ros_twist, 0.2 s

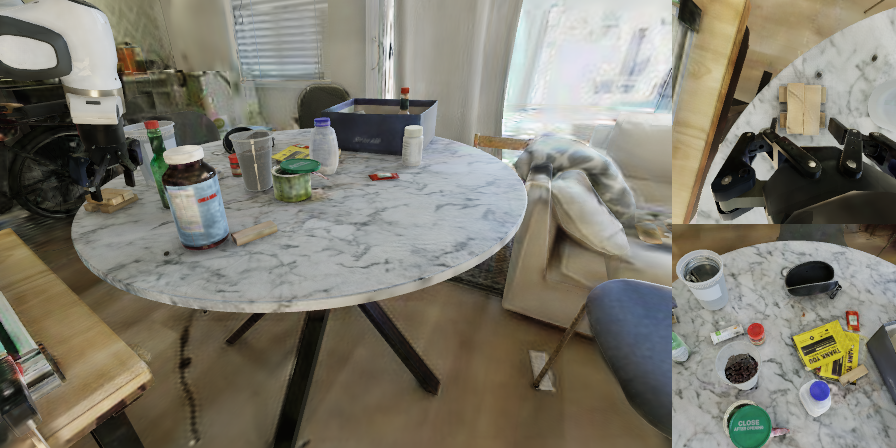R 310 135 34, -8 21 -97, 94 34 0, 80. Camera 82 -643 284, 69 55 -47, 60 -80 -4

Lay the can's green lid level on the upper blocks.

twist: {linear: {x: -0.011, y: -0.021, z: 0.108}, angular: {x: 0.00, y: -0.01, z: -0.04}}
gripper: {position: 0.079}
